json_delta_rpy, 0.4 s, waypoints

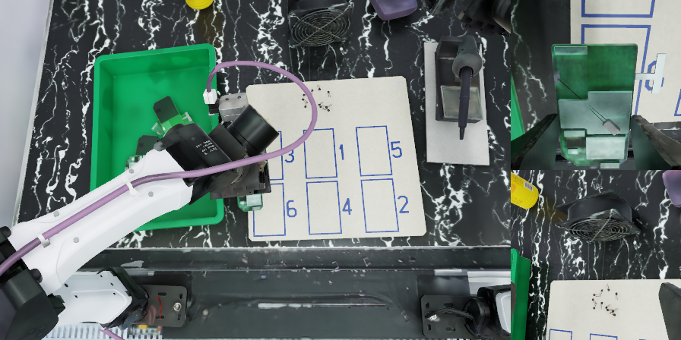R 418 -190 331, 87 33 -38, 11 -86 -49, 88. L 209 95 108, 33 -7 -94, 10 -99 11, 43. Camera 3 11 850, 29 9 -95, 4 -100 -8

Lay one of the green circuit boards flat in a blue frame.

{"right": {"position": {"x": 0.0, "y": 0.0, "z": 0.3}}, "left": {"position": {"x": -17.5, "y": -32.9, "z": -31.9}, "rotation": {"roll": 3.2, "pitch": -0.5, "yaw": -1.2}, "grip": 0.34}}
